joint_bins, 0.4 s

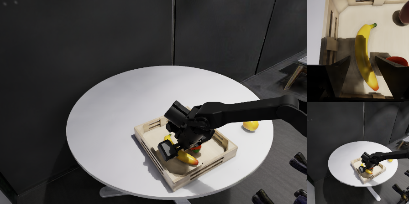R joints 22 161 132 -37 8 25, 575 205 38, 43 2 -90, -8 -100 -6, 62. Camera 215 545 600, 68 -46 -57, -58 -81 -4

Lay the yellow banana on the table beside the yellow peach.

128 133 129 132 129 127 57
